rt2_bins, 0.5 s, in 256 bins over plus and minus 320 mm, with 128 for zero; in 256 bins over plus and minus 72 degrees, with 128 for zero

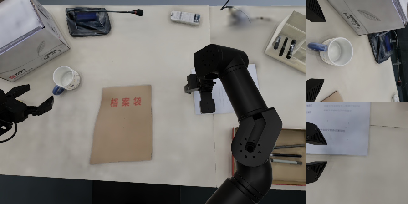R 484 -324 57, 1 -4 -100, -11 99 -5, 36. L 466 302 153, 64 -29 -72, -41 -91 0, 108. Camera 295 -196 977, 15 6 -99, 1 -100 -6

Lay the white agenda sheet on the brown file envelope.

0 130 126 123 128 128 126 169 128 128 128 128 128 128 0
